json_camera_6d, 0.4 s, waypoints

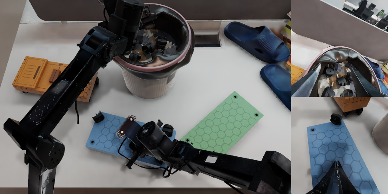R -42 140 828, -55 -4 84, 60 -72 36, 0. L -48 -225 729, 2 -53 85, 94 -28 -20, 69. Camera 855, -2 -45 -89
{"right": {"position": [-0.042, 0.140, 0.828], "rotation": [-0.586, -0.696, -0.415, 0.596, -0.717, 0.361], "gripper": 0.000}, "left": {"position": [-0.048, -0.225, 0.729], "rotation": [-0.344, -0.803, -0.488, 0.939, -0.282, -0.198], "gripper": 0.069}}

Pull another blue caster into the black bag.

{"right": {"position": [-0.025, 0.160, 0.841], "rotation": [-0.624, -0.695, -0.357, 0.595, -0.719, 0.359], "gripper": 0.000}, "left": {"position": [-0.047, -0.228, 0.726], "rotation": [-0.351, -0.794, -0.497, 0.936, -0.283, -0.209], "gripper": 0.070}}
